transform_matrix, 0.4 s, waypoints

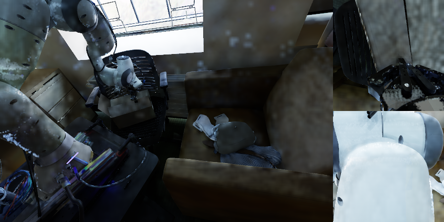R 511 187 125, -5 15 -99, 82 58 4, 0. Camera 24 -560 797, 51 50 -70, 52 -83 -21
matrix: -0.575 0.816 -0.052 0.511 0.804 0.576 0.150 0.187 0.152 0.045 -0.987 0.125; gripper: 0.000

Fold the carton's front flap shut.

matrix: -0.582 0.813 -0.017 0.519 0.803 0.578 0.143 0.190 0.126 0.070 -0.990 0.106
